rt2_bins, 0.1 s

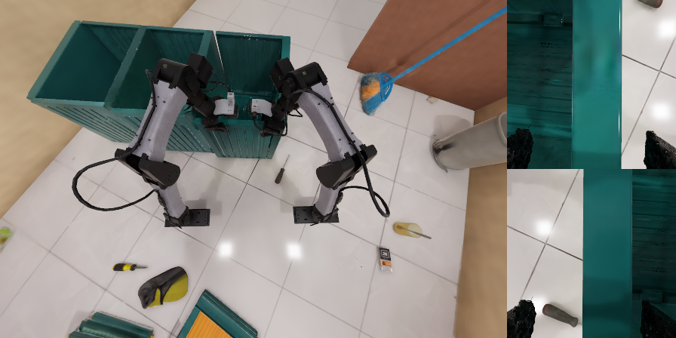R 342 -59 377, -3 46 -89, 100 -7 -7, 67. L 367 92 380, 1 -43 -91, -100 8 -5, 69. Camera 27 -14 892, 27 0 -96, -2 -100 -1

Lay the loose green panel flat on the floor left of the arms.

0 127 128 126 128 129 128 76 128 127 124 128 130 128 70
